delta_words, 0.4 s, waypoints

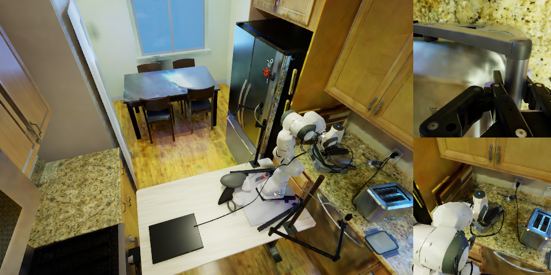R 963 1238 1124, 20 98 8, -98 20 1, 20. Camera 1411, 0 67 74, 100 0 0

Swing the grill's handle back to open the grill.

R right 23 up 34 away 1 tipaway 2 ccw 1 tipright 6 close 20
